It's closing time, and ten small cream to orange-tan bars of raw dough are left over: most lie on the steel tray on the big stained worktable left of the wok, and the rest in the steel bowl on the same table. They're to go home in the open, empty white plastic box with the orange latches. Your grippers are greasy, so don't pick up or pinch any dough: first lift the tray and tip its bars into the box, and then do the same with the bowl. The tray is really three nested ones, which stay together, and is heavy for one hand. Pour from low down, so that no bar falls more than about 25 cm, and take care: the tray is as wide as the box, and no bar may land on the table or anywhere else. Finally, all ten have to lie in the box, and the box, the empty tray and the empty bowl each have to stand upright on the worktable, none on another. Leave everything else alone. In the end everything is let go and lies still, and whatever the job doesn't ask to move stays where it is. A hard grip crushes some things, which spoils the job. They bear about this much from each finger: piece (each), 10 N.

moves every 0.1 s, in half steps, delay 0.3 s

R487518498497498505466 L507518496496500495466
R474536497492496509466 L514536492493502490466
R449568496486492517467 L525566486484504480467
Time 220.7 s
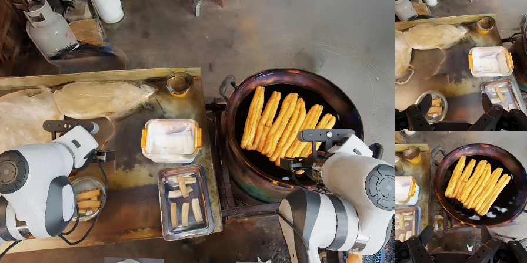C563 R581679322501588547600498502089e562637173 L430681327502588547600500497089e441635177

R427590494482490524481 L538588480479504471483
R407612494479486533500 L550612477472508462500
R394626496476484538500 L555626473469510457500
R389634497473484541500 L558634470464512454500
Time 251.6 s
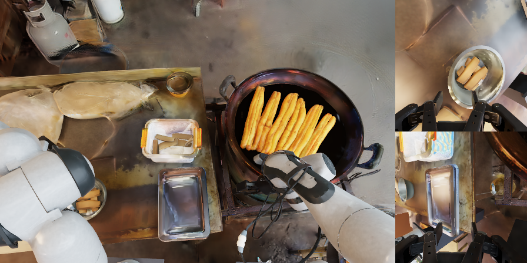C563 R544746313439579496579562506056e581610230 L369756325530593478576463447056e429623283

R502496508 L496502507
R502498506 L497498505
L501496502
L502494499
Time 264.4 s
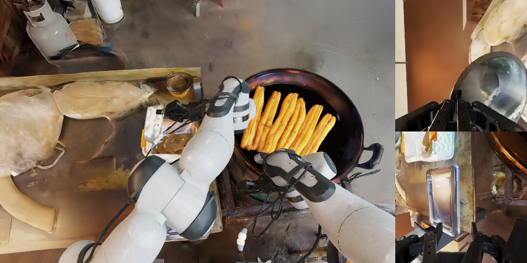C563 R544745313438578496578562506056e580610230 L466711381401512502512599500005e490645286

L375496449495504420495
L366502433494506414495
L364508421495510412495
L369518409493514412495
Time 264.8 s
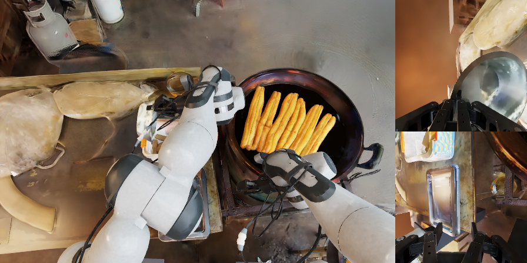C563 R544745313438578496578562506056e580610230 L455709384405531504531595499005e480635283

L378526405494516414495
L388540402492518417495
L395548404492520417495
L403560405491520419495
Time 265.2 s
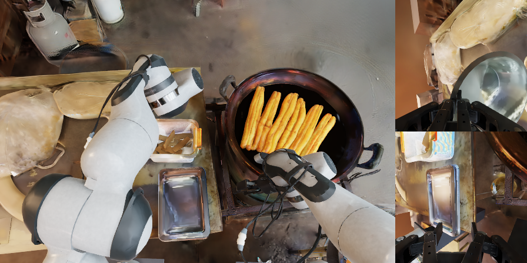C563 R544745313438578496578562506056e580610230 L429709378428569506568573492005e454616267

L411566410490522424495
L420572411489522428495
L426576418488524431495
L435582421487524435495
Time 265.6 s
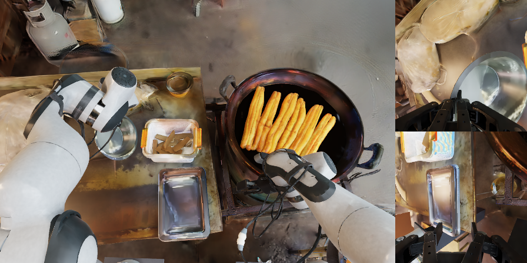C563 R544745313438578496578562506056e580610230 L408717365460591506589540479005e437610252

L437586427487522441495
L438594433485522448495
L438602437483520455495
L440612438480520460495
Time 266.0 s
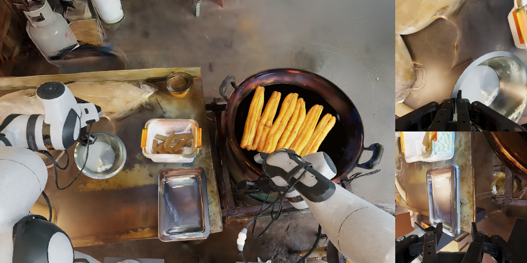C563 R544745313438578496578562506056e580610230 L396728353490600501593510465005e431610249

L439616441475520466495
L443614448476518469495
L452612456478516473495
L465604466481512477495
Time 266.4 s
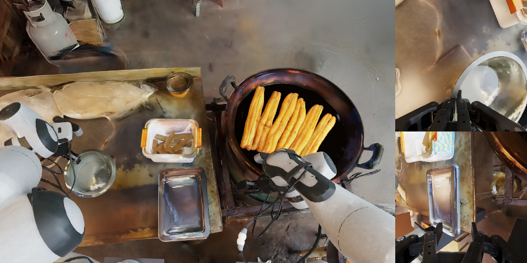C563 R544745313438578496578562506056e580610230 L385745338518598493586481452005e433614263

L474594474486508479495
L483578484491504484495
L489566491497502488495
L498554499499500490495
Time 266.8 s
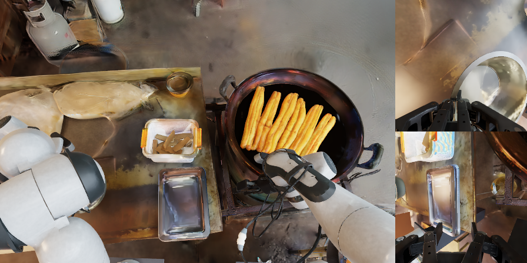C563 R544745313438578496578562506056e580610230 L377761328526595480578467447005e434623283

L501548504502498491495
L503542510504494493495
L501540512505494494495
L504536513505494496495
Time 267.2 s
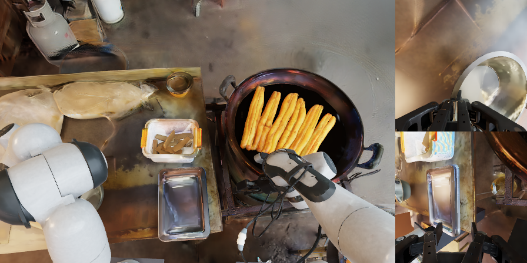C563 R544745313438578496578562506056e580610230 L374771324528593475575463445005e431629291

L505532515505494496495
L508522519505492496495
L508514519505492496495
L508508519505492496495
